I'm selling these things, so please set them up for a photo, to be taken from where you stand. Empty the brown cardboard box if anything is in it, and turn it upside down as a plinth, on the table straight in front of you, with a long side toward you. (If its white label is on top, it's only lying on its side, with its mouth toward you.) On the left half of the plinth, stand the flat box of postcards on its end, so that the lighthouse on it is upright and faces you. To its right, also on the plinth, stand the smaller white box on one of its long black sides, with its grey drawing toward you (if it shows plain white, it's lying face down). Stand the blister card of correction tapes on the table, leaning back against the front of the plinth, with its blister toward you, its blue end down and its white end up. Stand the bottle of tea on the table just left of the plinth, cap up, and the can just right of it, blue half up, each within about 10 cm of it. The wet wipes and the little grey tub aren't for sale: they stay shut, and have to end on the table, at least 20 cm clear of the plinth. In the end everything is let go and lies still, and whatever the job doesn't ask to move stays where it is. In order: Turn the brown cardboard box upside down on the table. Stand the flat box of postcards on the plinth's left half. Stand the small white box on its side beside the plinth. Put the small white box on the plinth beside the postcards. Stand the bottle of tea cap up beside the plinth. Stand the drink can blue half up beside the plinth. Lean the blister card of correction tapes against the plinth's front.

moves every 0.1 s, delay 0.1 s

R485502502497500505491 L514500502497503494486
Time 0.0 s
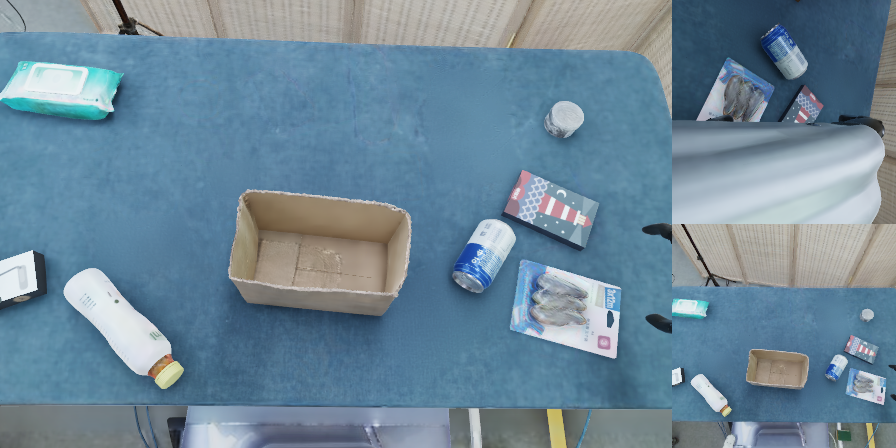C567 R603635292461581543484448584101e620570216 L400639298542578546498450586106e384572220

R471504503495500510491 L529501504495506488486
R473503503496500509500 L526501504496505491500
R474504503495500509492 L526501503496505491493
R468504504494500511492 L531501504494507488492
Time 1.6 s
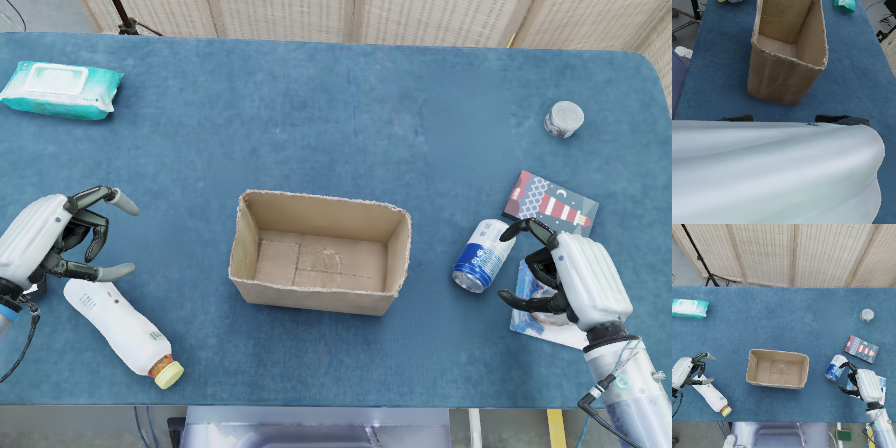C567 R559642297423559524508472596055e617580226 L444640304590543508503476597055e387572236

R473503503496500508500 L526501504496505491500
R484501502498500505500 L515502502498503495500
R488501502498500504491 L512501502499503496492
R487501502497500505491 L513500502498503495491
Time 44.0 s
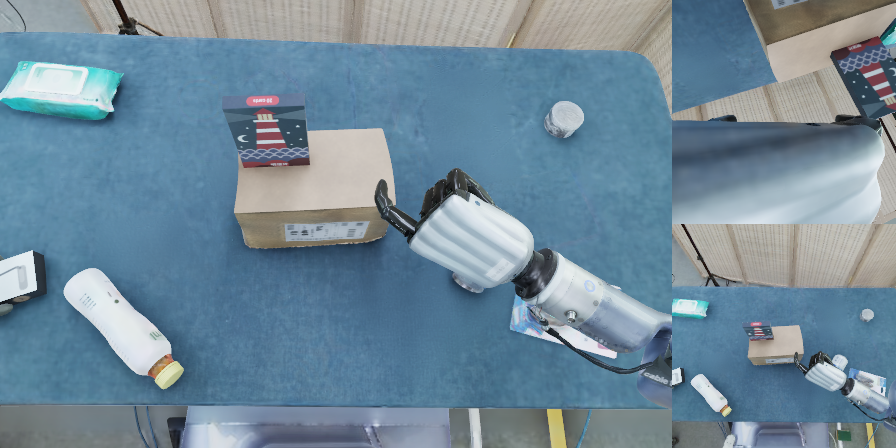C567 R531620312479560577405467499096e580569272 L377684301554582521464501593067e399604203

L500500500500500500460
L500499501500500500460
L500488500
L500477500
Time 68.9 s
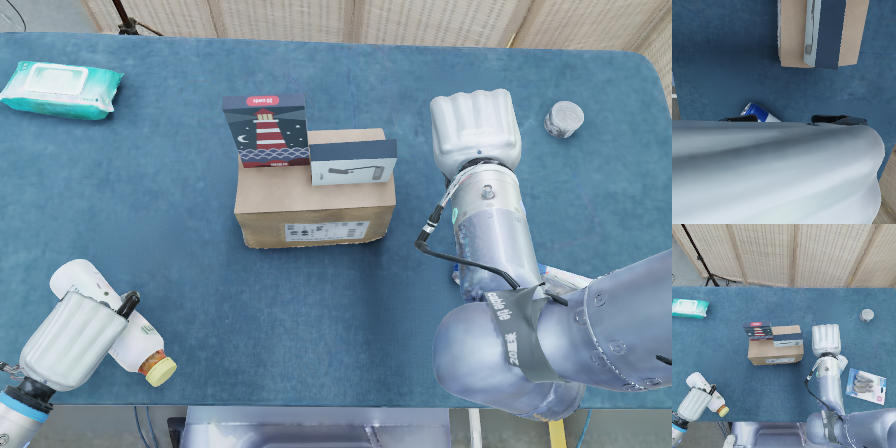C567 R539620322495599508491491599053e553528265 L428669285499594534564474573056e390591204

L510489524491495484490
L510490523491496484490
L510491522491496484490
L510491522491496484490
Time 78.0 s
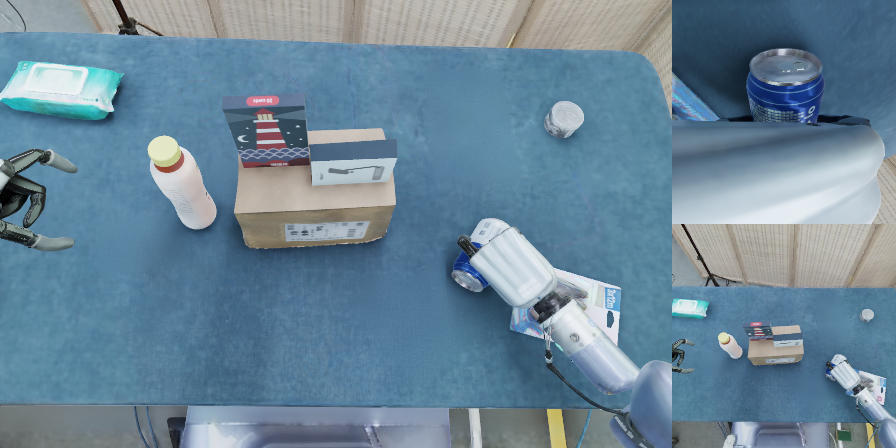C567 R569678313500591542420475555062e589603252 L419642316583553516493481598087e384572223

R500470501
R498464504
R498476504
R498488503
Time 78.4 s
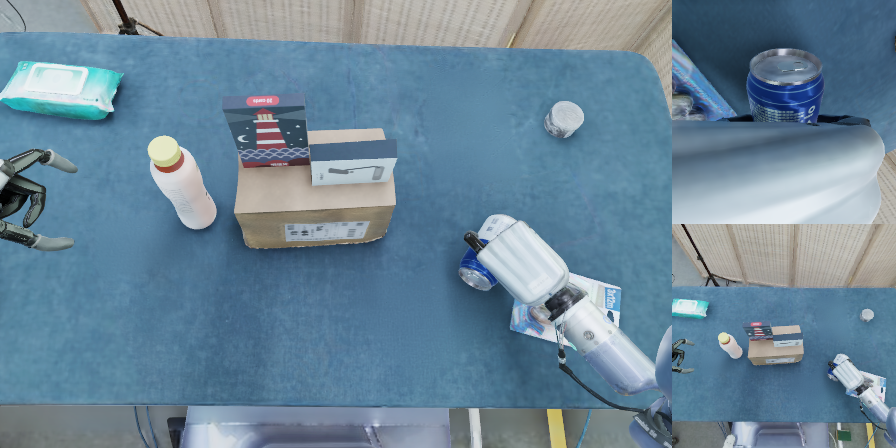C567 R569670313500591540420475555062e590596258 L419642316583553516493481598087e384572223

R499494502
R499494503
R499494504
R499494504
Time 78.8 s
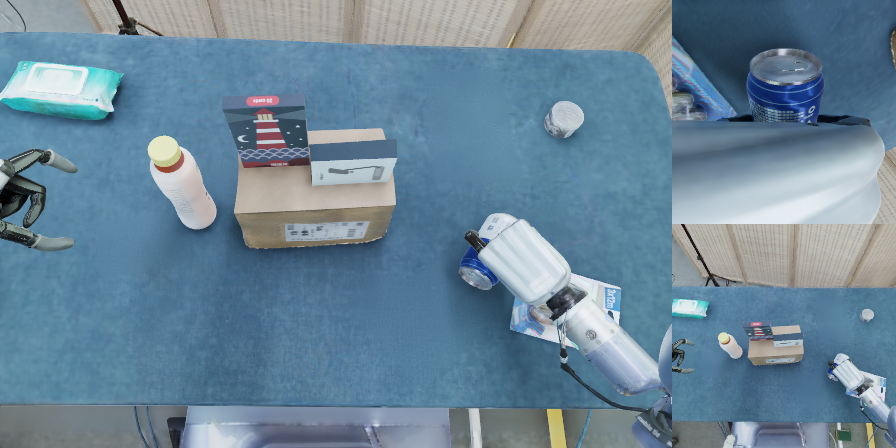C567 R569669313500591541420475555062e590595259 L419642316583553516493481598087e384572223

R499495502
R500497502
R500498501
hold
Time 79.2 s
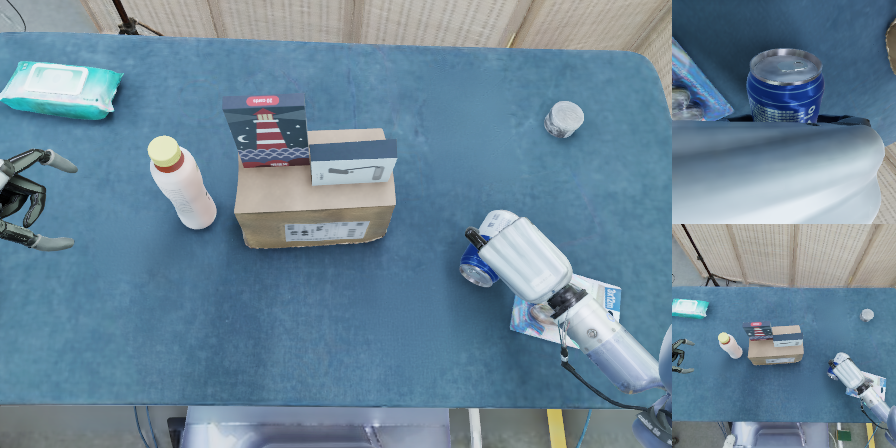C567 R569668313499591542420474555062e590595259 L419642316583553516493481598087e384572223

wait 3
R497499504496503507490
R494498509493507513490
R494498511492509515490
R493499510491508515490
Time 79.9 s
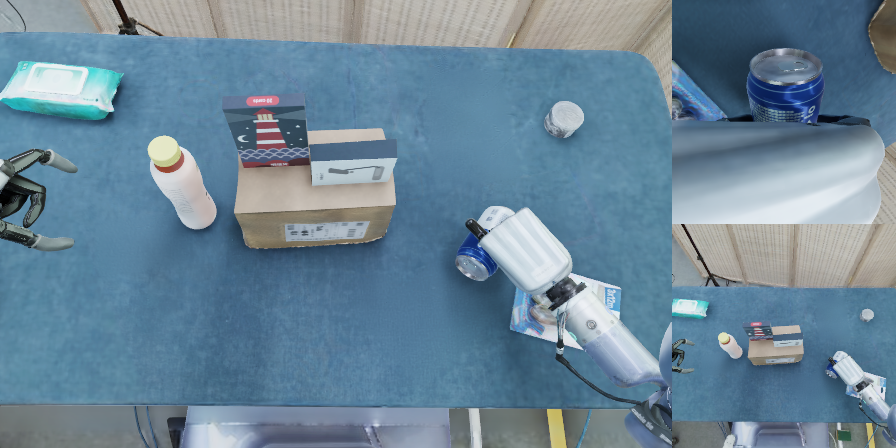C567 R567667316487593535430467563062e590594260 L419642316583553516493481598087e384572223

R494500510492508515490
R494499511492508515490
R493500510491509515490
R493499510491508515490
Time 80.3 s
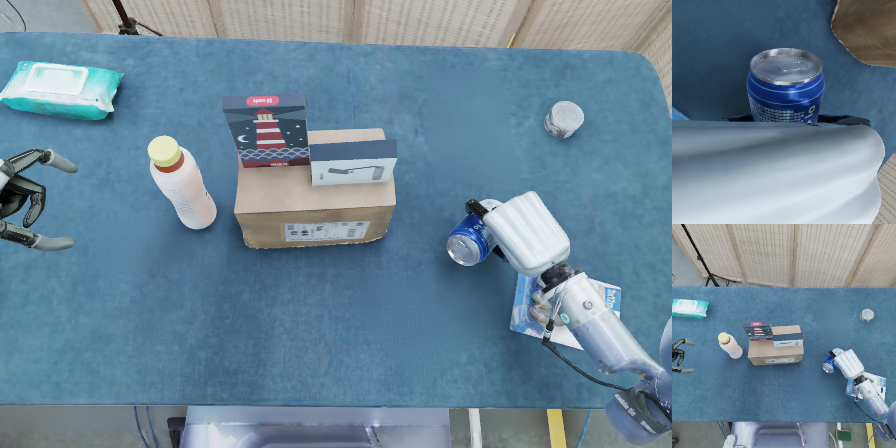C567 R564666321470592526447461575062e589592261 L419642316583553516493481598087e384572223

R493499510491508515490
R494499510492509515490
R493499510491508516490
R493499510491508515490
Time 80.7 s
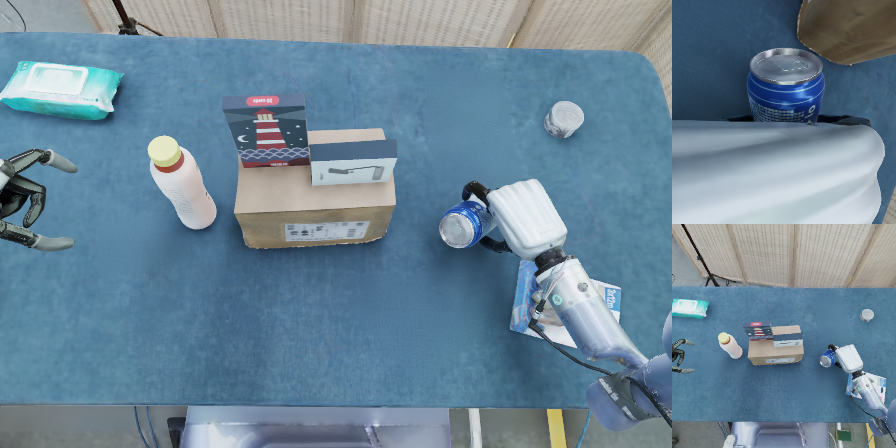C567 R561666324454586520463460584062e589590262 L419642316583553516493481598087e384572223

R493499510492508515490
R492499509491508516490
R493500510491508515490
R493499511491508515490
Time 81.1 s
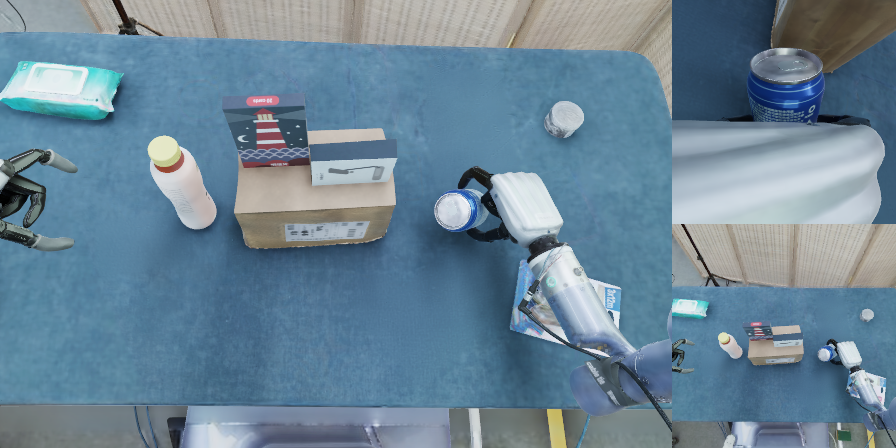C567 R558665329435574517485466593062e588588264 L419642316583553516493481598087e384572223

R493499510491508515490
R493499509491508516490
R492499509491508516490
R492500509491508515490
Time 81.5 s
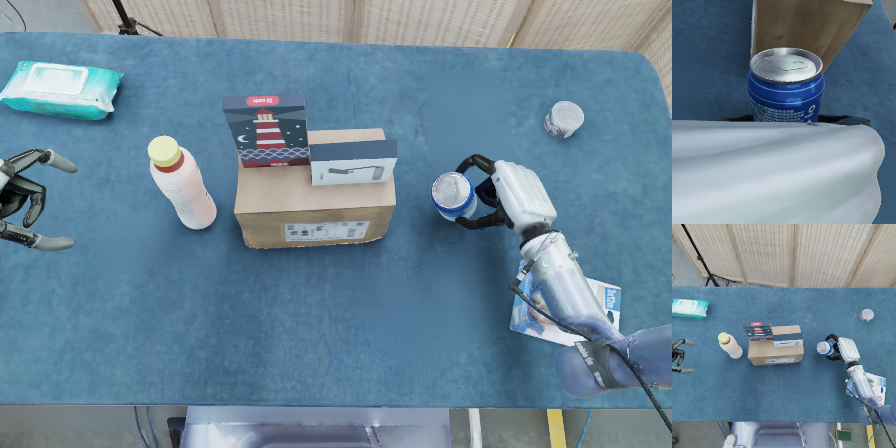C567 R556664333423562517501475597062e588586265 L419642316583553516493481598087e384572223

R492499510491508515490
R492499510491508516490e504496499
R493501509492508515490e503499498
R494503508492508514490
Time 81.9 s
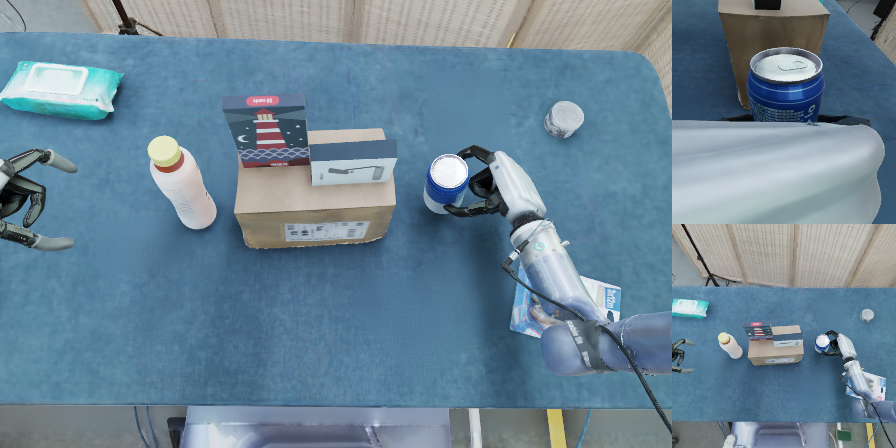C567 R553663337413545520517489598062e588584265 L419642316583553516493481598087e384572223

R496511506493505510490
R495515504496503507490
R497513500498502504490
R498511498
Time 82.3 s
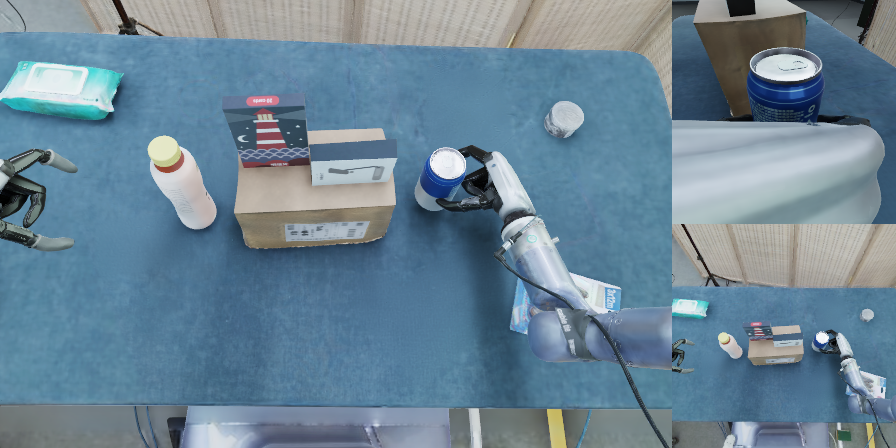C567 R551668340409535524525500597062e587587265 L419642316583553516493481598087e384572223

R500510500
R499511499
R499510498
R499508498
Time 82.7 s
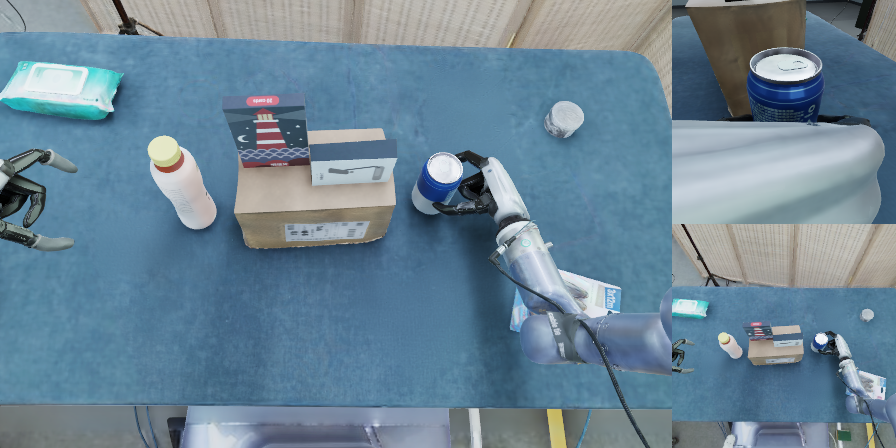C567 R551671340409534524526499597062e585591264 L419642316583553516493481598087e384572223

R500508499
R500509499
R500509498
R499506498
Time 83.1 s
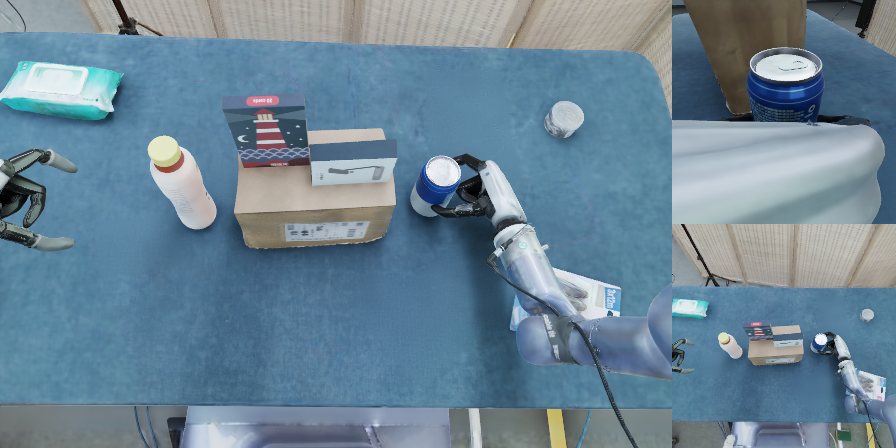C567 R551673340409534524526499597062e585593263 L419642316583553516493481598087e384572223

R500503498
R500502498499499500536
R500502499499499500536
R500502499499500500524
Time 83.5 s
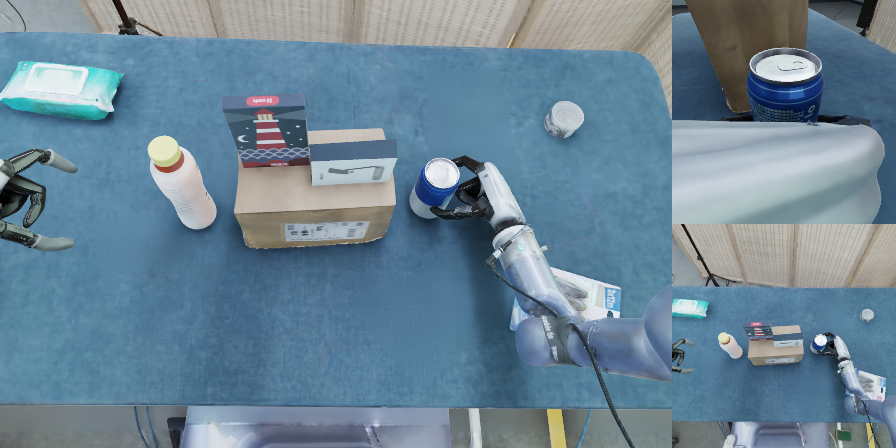C567 R551674340409534524525499597073e584594263 L419642316583553516493481598087e384572223

R499503497499500500505
R499503498
hold
hold
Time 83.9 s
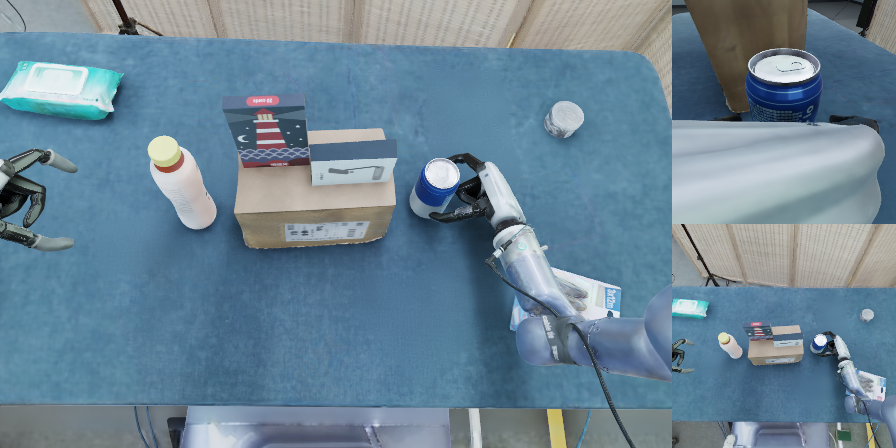C567 R551674340409534524525500597086e585593263 L419642316583553516493481598087e384572223

hold
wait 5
R513493495
R526487491499500499500
R522490495
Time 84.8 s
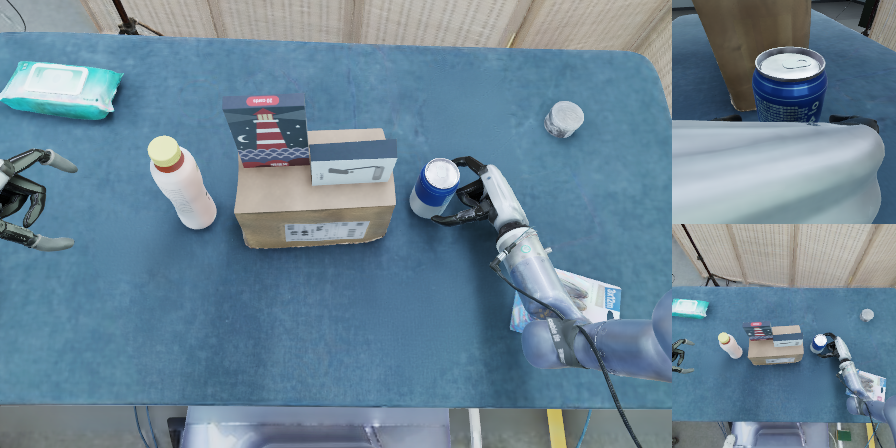C567 R554673338409534523525501597086e586592263 L419642316583553516493481598087e384572223

R519492492500500496500
R523493483499500494500
R524492487499501495500
R523494485498501494506
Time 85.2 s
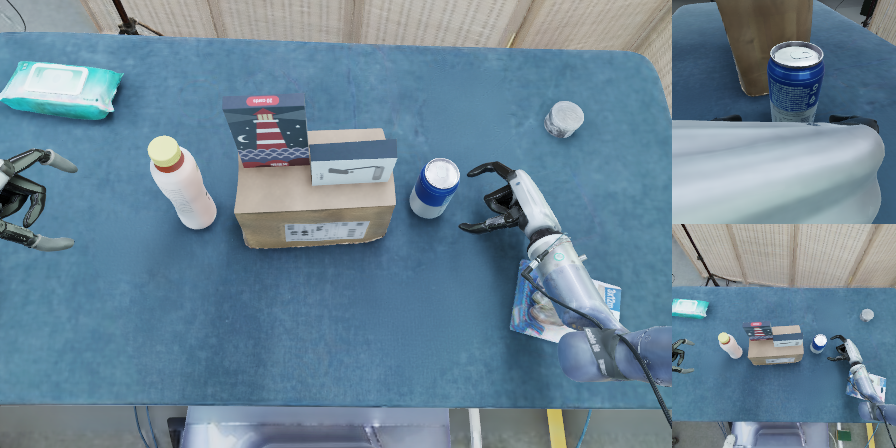C567 R563670333411540523525501597086e593586262 L419642316583553516493481598087e384572223

R524495480498500490506
R528496478498501490500
R526496478498502490505
R526497476497501489505
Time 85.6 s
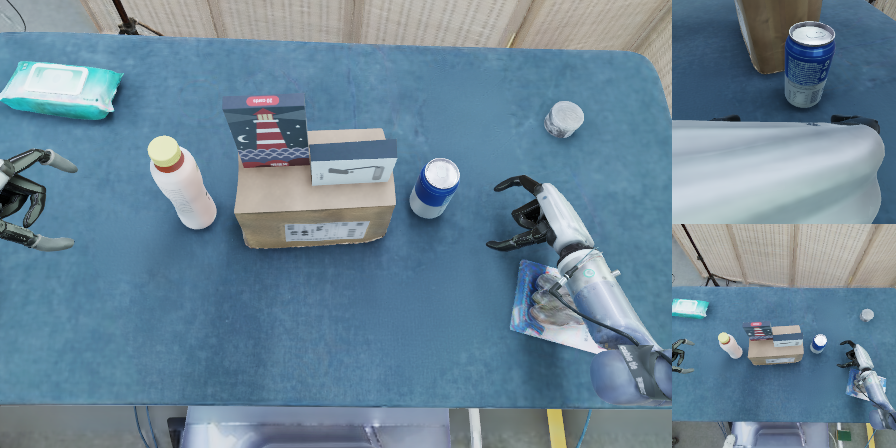C567 R573669325417552522526500597089e597579260 L419642316583553516493481598087e384572223

R526497475497501489500
R519498484498501493500
R518498484498501493505
R522497479498501490500
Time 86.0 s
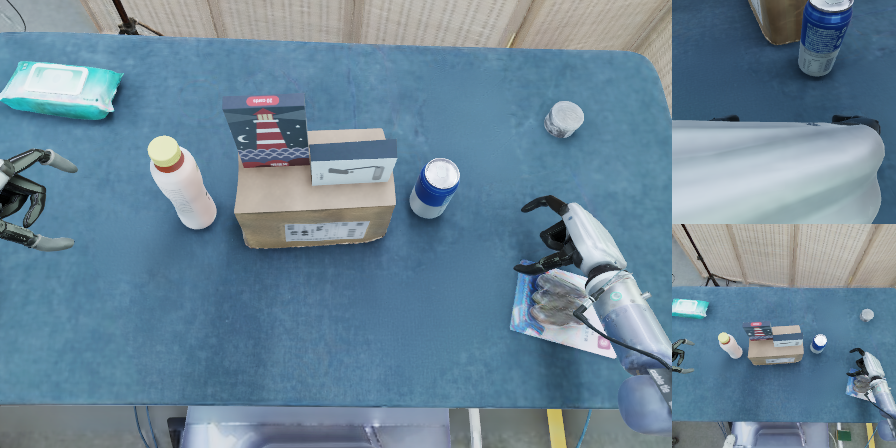C567 R582668315426565519526501597092e601574258 L419642316583553516493481598087e384572223

R527498475497502489500e511491491
R518498484498501493500e508494492
R517498484499501493500
R521498479498500490500
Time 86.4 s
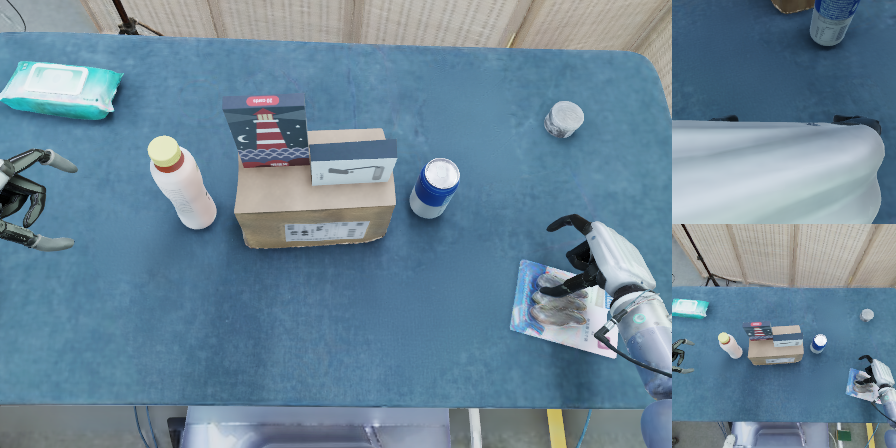C567 R590668307436575518527500596092e603571256 L419642316583553516493481598087e384572223

R526500474497501489500
R516499486499501493500
R512504489499501495506
R513508488499501494506
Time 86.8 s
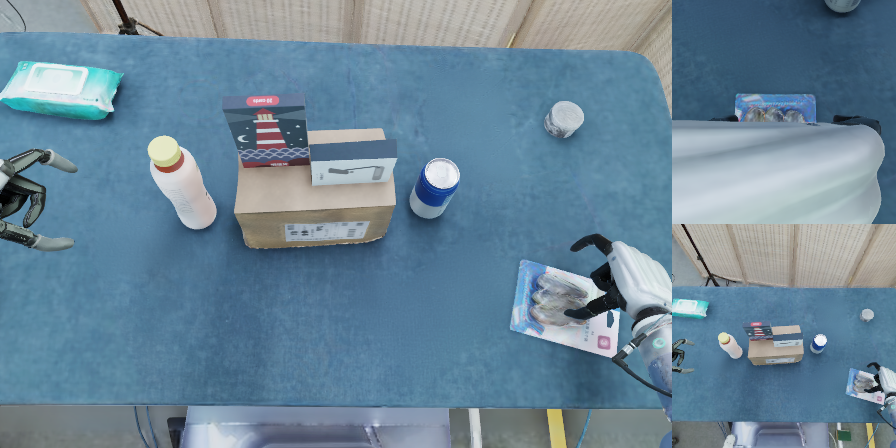C567 R597668300444581516528500596093e605571254 L419642316583553516493481598087e384572223

R515510486498501493500
R508505492499500496500
R503507497
R502510499500500499500
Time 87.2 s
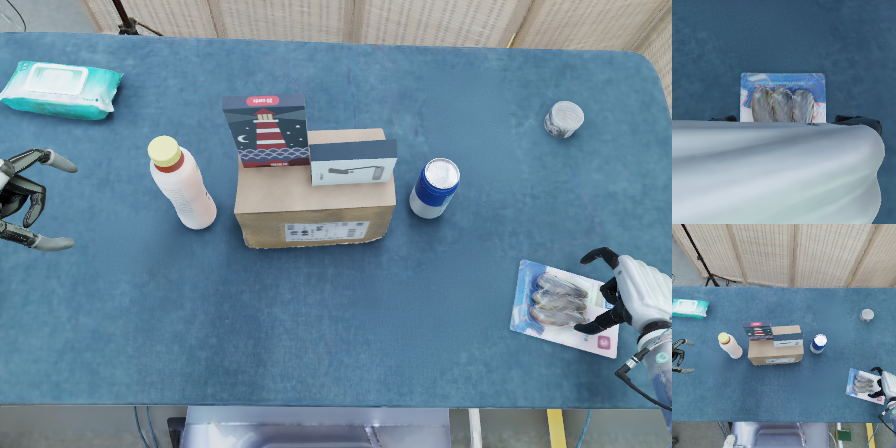C567 R602672296450585515529500596095e605574253 L419642316583553516493481598087e384572223

R501510499
R501508499
R501507499500500499500
R501507499
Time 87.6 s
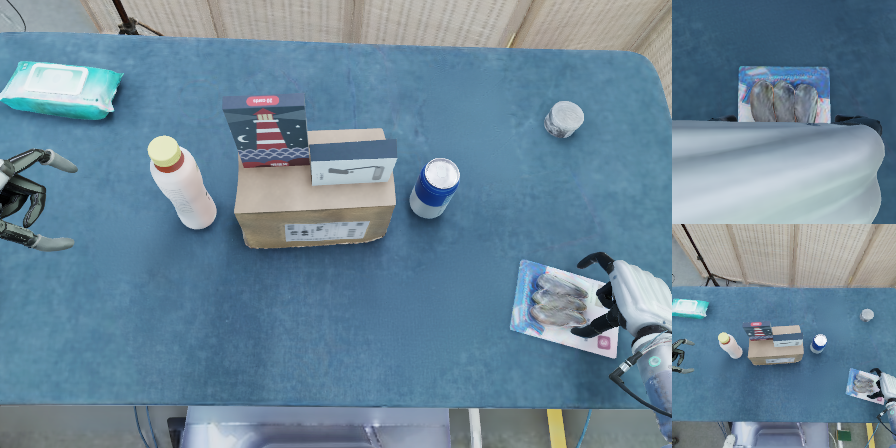C567 R602676295451586514529500596095e605578253 L419642316583553516493481598087e384572223

R501507500
R501507500500501499500
R500504500
hold
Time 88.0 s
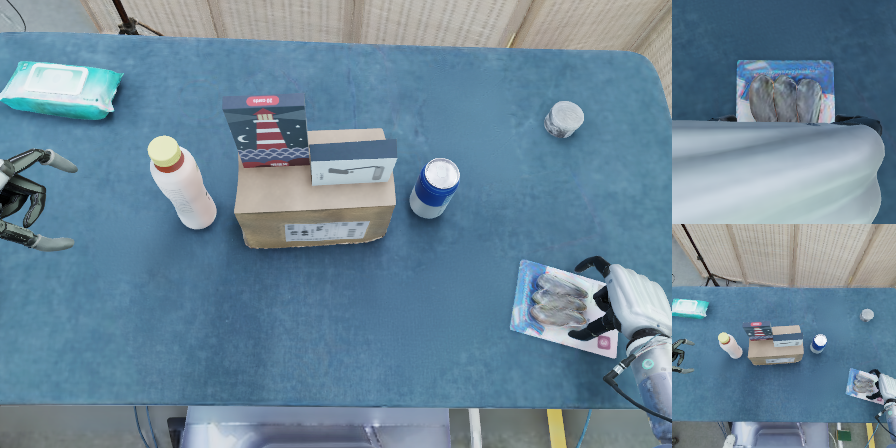C567 R602678294452586514529500596095e605580252 L419642316583553516493481598087e384572223

hold
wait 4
R499506501
R499513501
R498515500
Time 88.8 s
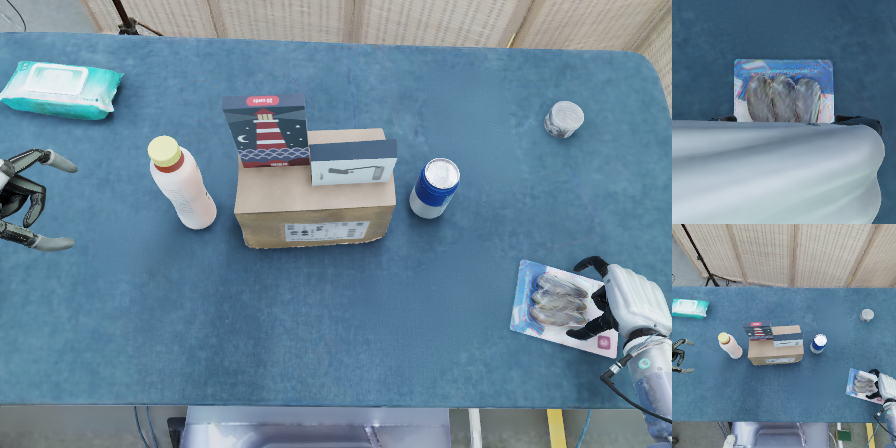C567 R602679295452587515529499596095e604582252 L419642316583553516493481598087e384572223

R498514499
R498511500
R498509500
R499504500500500500460
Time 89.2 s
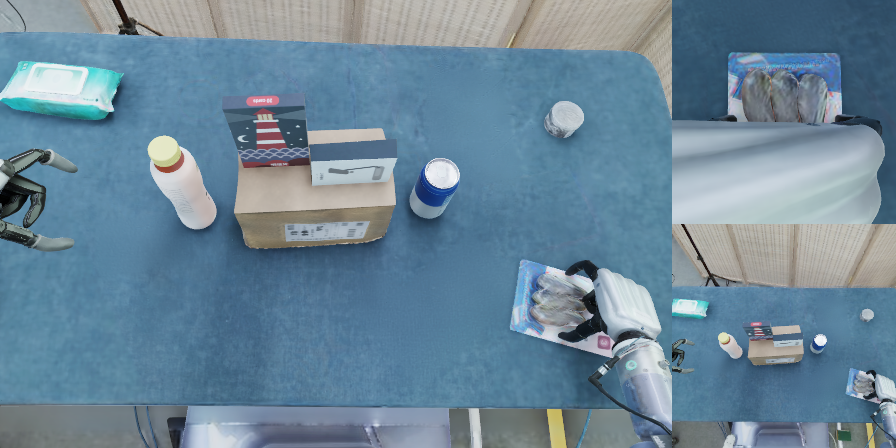C567 R601685295452587515529500596095e603586252 L419642316583553516493481598087e384572223

R500502500500500500460
R500501499499500500460
R500501499499500500460
R499501499499500500460
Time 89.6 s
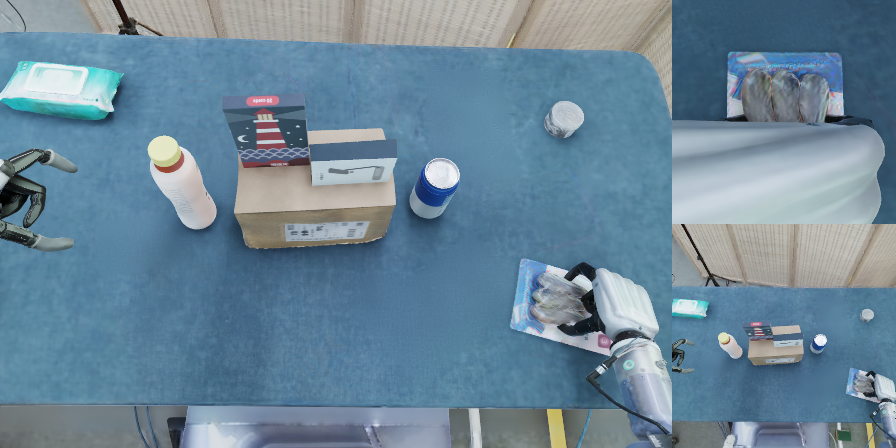C567 R601685295452587515529499596070e603586252 L419642316583553516493481598087e384572223

R499501499499499500460
R499490499
R499479499
R501471502
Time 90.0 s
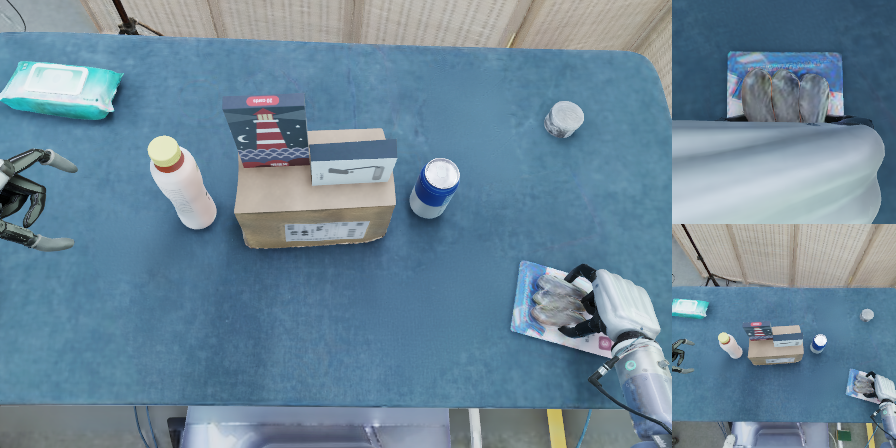C567 R601682294452587513529501596070e604583252 L419642316583553516493481598088e384572223

R502469503
R501481502
R500493503
R499498501
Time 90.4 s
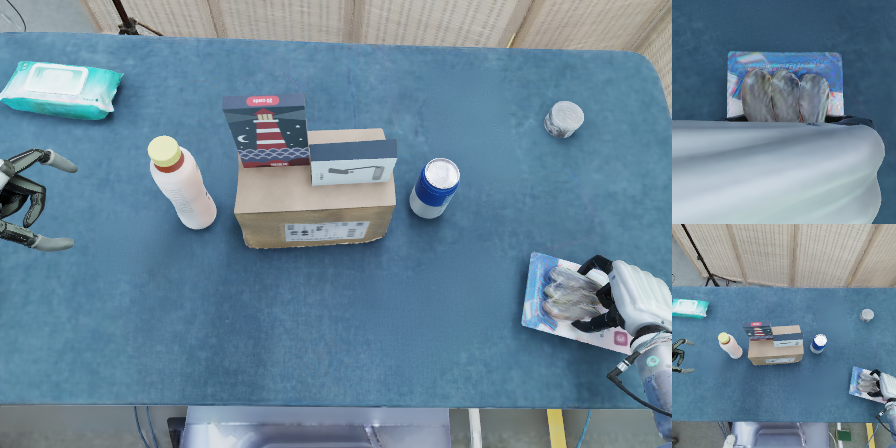C567 R602674295452587514529501596070e605576253 L419642316583553516493481598088e384572223

R500498501
R500498501
R500498502
R500499502
hold
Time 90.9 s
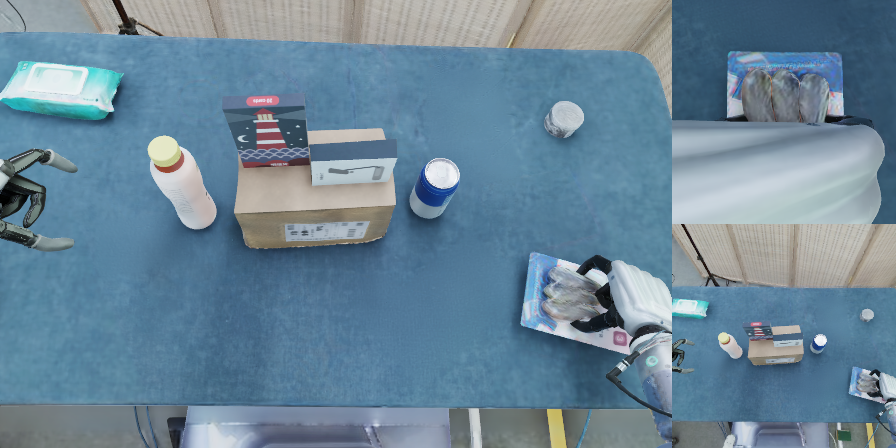C567 R601674295452587514529501596070e604577254 L419642316583553516493481598088e384572223

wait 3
R487496502504494496490
R473492503507488492490
R464492502508486491490
R464492502508486491490
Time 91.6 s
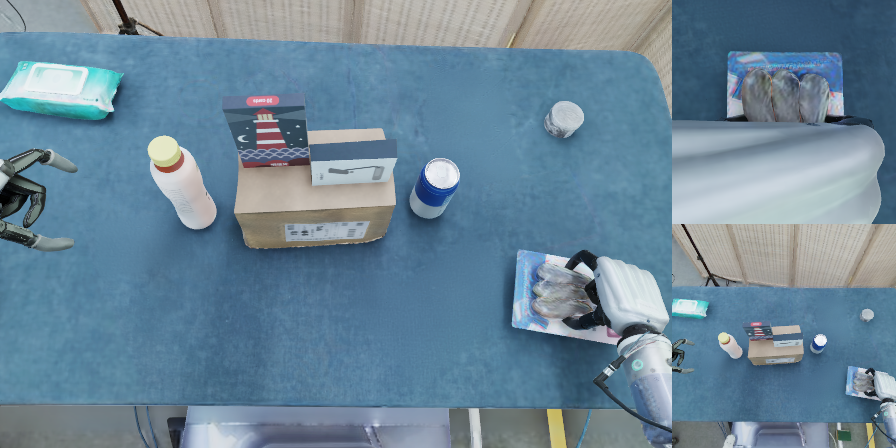C567 R595672296459590515517492598070e603580254 L419642316583553516493481598088e384572223

R464492503508485492490
R465492503508485491490
R466491503508485491490
R465491503508485491490
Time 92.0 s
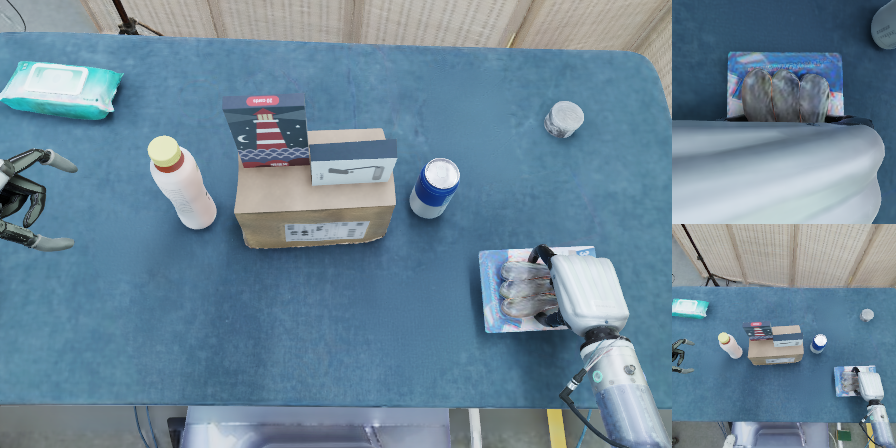C567 R579668297470594518491479597070e597587257 L419642316583553516493481598088e384572223

R466491503508485491490
R465492503508485491490e491510502
R465492503508485491490e493508502
R465491503508486492490
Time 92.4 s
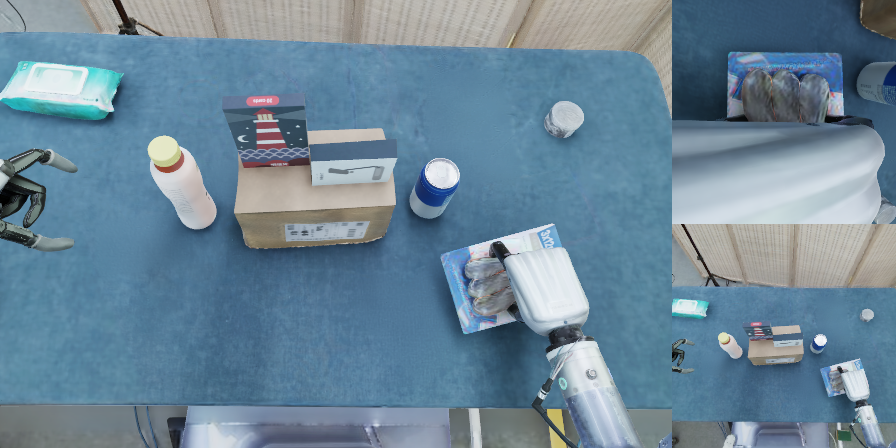C567 R567665299479595523469472591070e593591259 L419642316583553516493481598088e384572223

R466491504508486491490
R465492503508485491490
R465493503508485491490e492501504
R466494502508485491490e495500503
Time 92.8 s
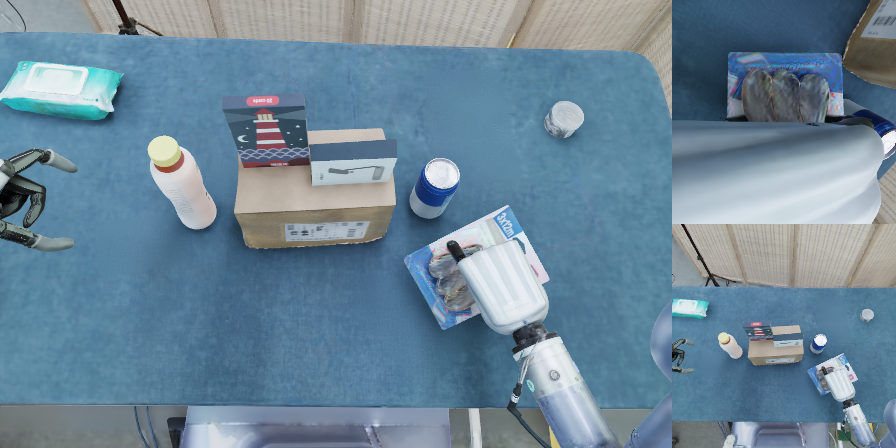C567 R551661300488594532444467576070e586593262 L419642316583553516493481598088e384572223

R468496502507485491490
R467498503508485490490
R467499502508484490490
R467499501507484491490
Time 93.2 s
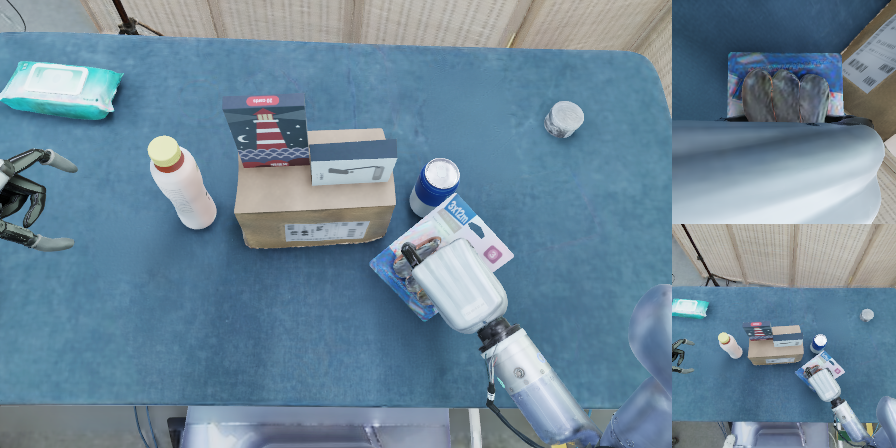C567 R538659302494591541425469558070e582592265 L419642316583553516493481598088e384572223

R468499502507485490490e487495508
R467499502508485490490e487494508
R468499502508485490490
R468499503508485490490
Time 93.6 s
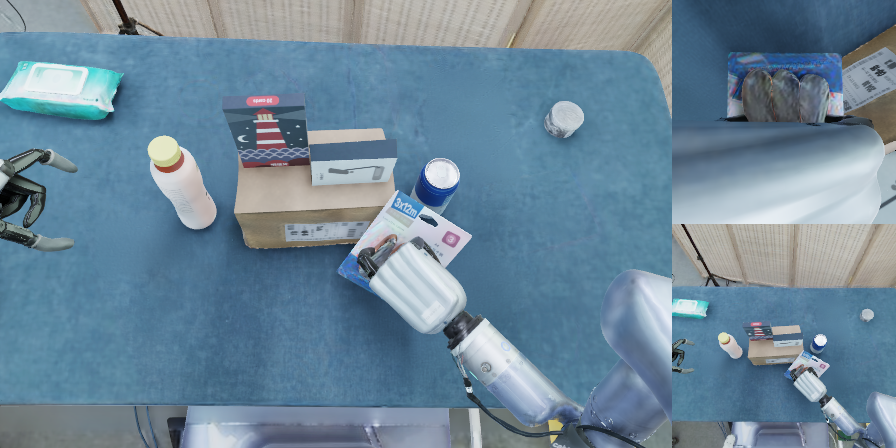C567 R526659303497586551410476537070e575590269 L419642316583553516493481598088e384572223

R468500502507484490490
R468499502507484490490
R468499502508485490490
R468499502508485490490
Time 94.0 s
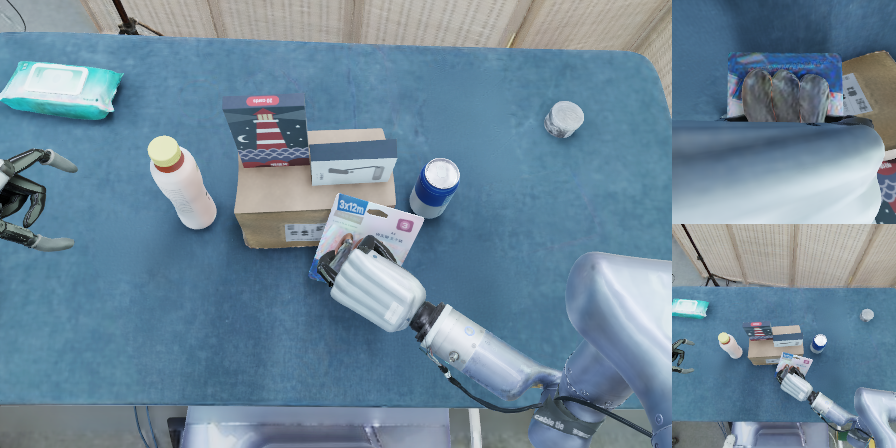C567 R513658304497580559402487514070e566586273 L419642316583553516493481598088e384572223

R471502502507486490490
R474505504507487491490
R482512505505491494490
R489515505502495496490
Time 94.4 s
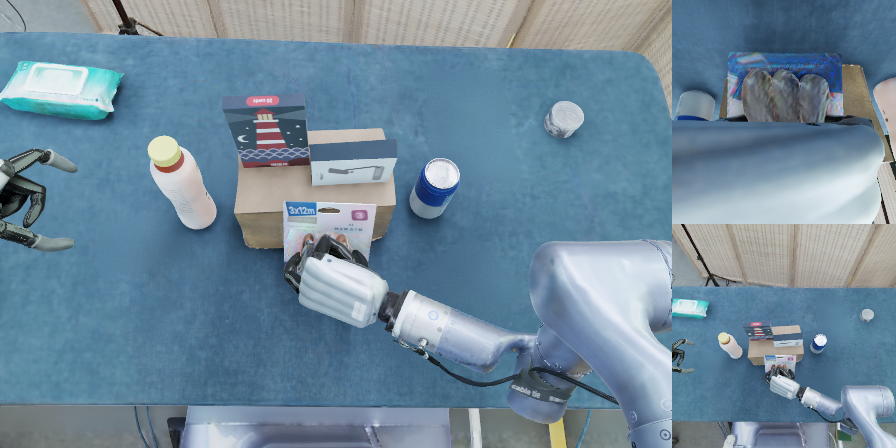C567 R502660306495575566400497496070e558584274 L419642316583553516493481598088e384572223

R495513503501497497490
R498510503
R500510502
R501510502
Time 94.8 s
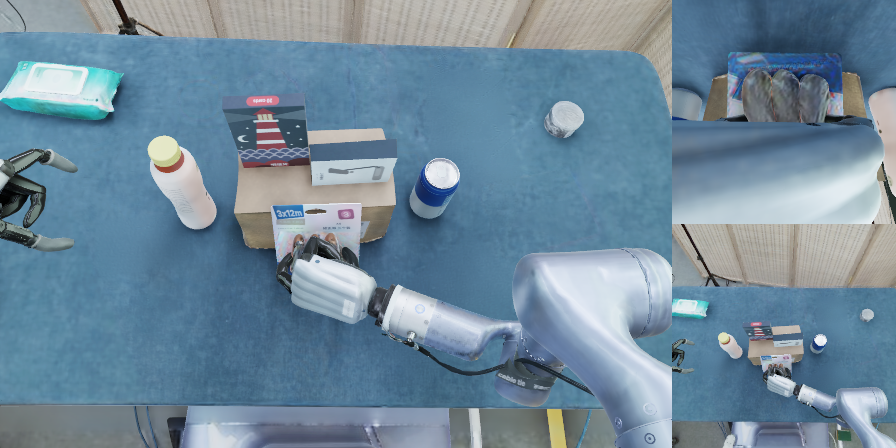C567 R501664307495574567400500494070e557586273 L419642316583553516493481598088e384572223

R500509502
R500507501
R501507500
R501507501
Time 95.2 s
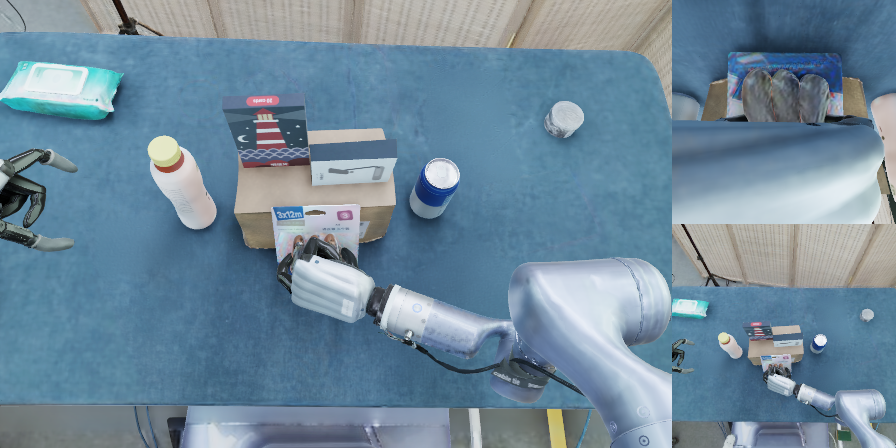C567 R501667308495574567400500493069e557589273 L419642316583553516493481598088e384572223

R501508502
R501505501
R501503499
R500501499500500500537
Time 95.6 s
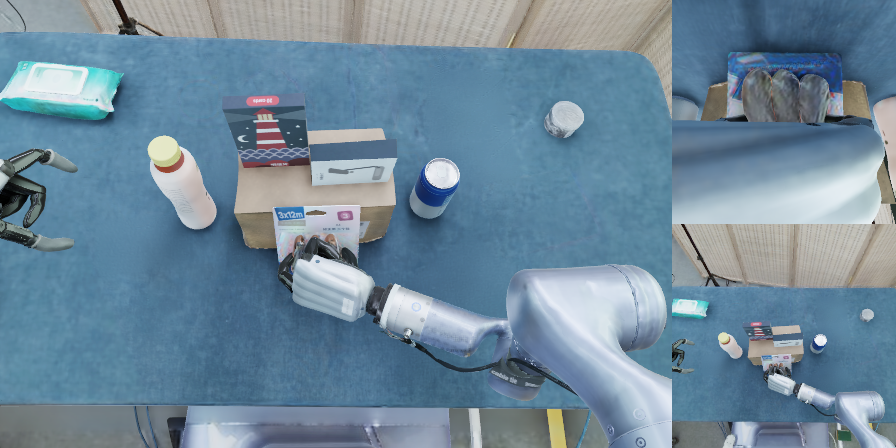C567 R501668309496574567400500493069e557590272 L419642316583553516493481598088e384572223

R500501499500500500537
R500501500500500500525
R501501500500500500506
hold
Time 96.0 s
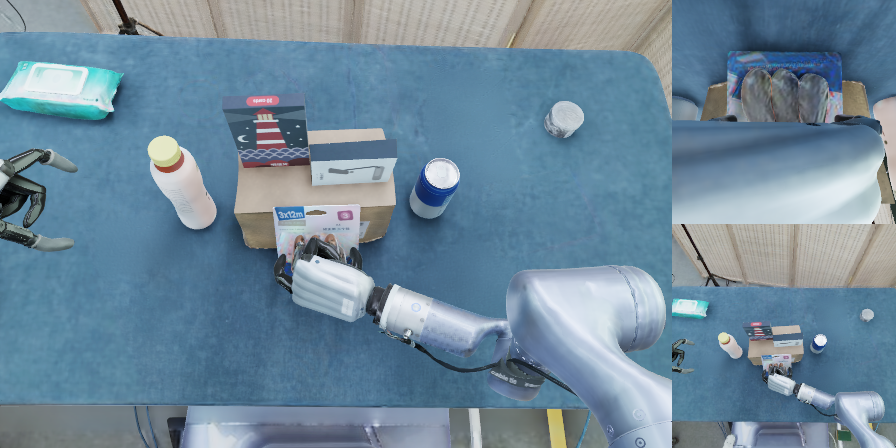C567 R501669309495574567400500493095e557590272 L419642316583553516493481598088e384572223

hold
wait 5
R502489492
R503478484499501501500
R510473483498502503500
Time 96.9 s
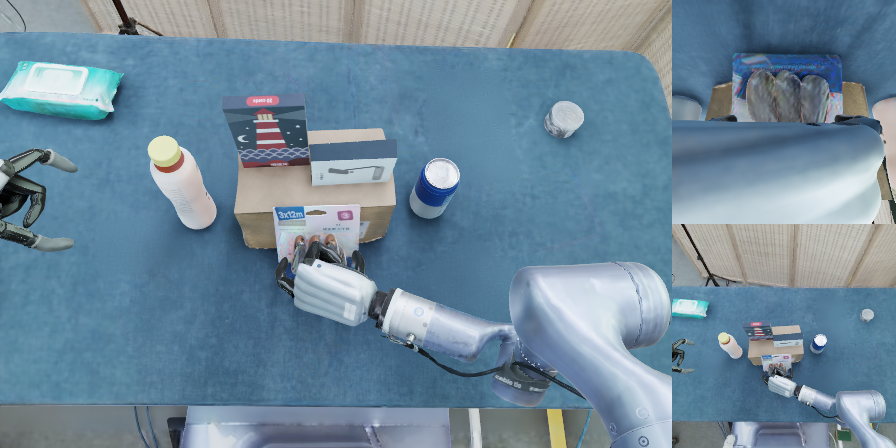C567 R502665305496574567400500494095e558588273 L419642316583553516493481598088e384572223

R517473486498504504500
R525477491498505505500
R529481493497506506500
R526486496497505505500
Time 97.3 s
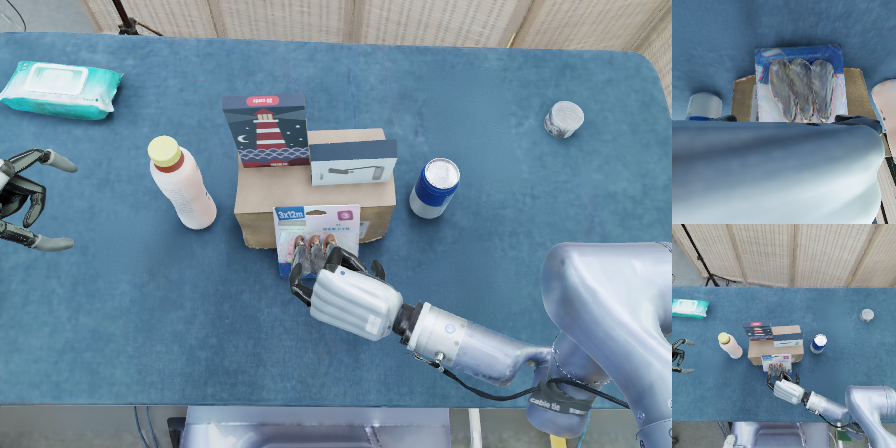C567 R509656301494576565400493499095e563583274 L419642316583553516493481598088e384572223

R526487497497505505500
R531486498497507506500
R534486498497508507500
R534486498497507507500
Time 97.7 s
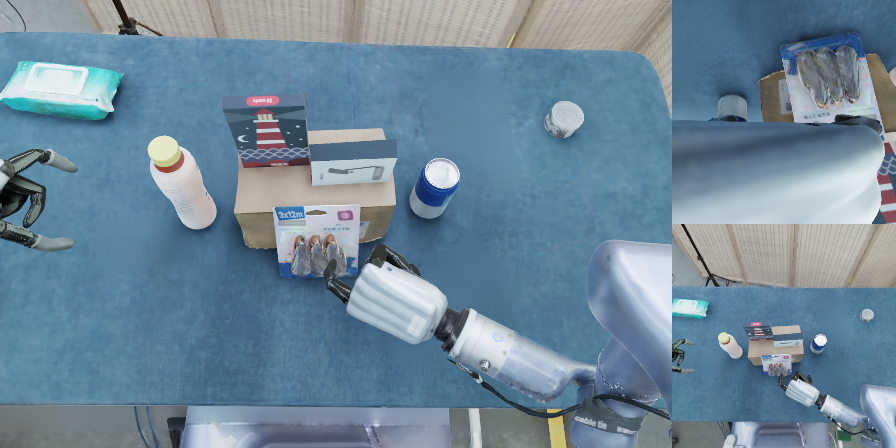C567 R521651299493578562401485508095e571582273 L419642316583553516493481598088e384572223

R535486498497507507500
R532487498497506506500e532495489
R521492499498504504500e525495491
R517493500499504503500
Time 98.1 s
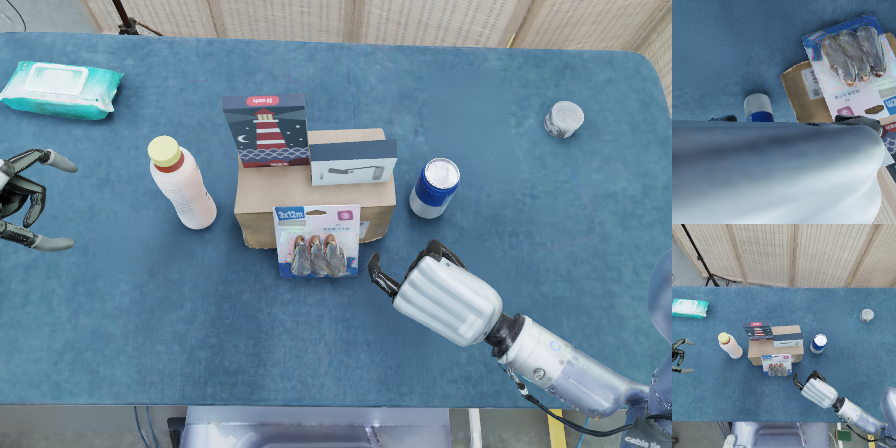C567 R534645298491581559404476518095e583581269 L419642316583553516493481598088e384572223

R516493499499504504500
R517493499499503503500
R514494499499502502500e517494492
R511495500499502502500e517494491
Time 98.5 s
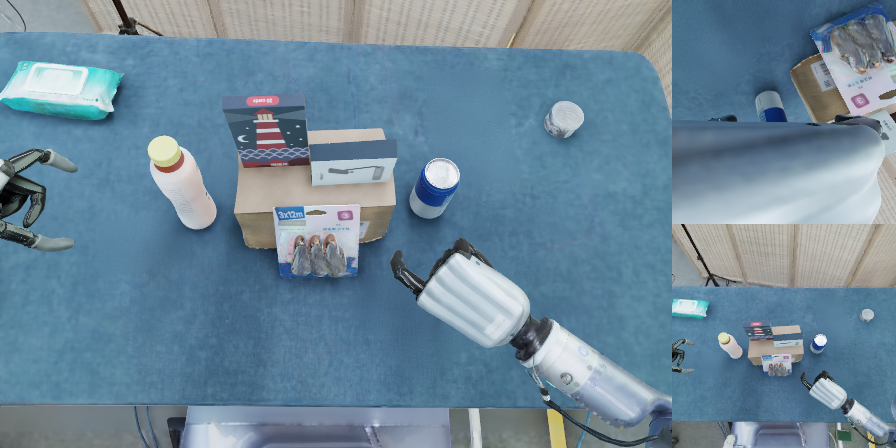C567 R540643297490581557406473522095e587580267 L419642316583553516493481598088e384572223

R509496501500502502500
R507497501500502501500
R507496500
R507496500499502502500
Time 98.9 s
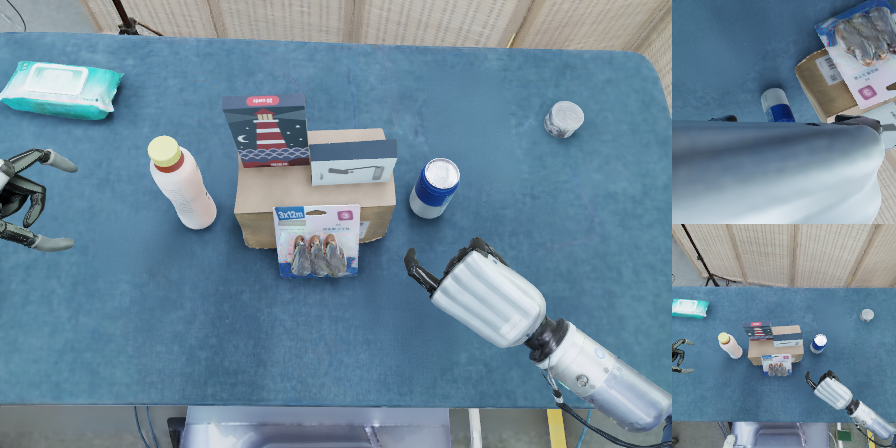C567 R543642297489582557407471524095e592578264 L419642316583553516493481598088e384572223

R507497500e511497493
R504498500e509497494
R502499501
hold
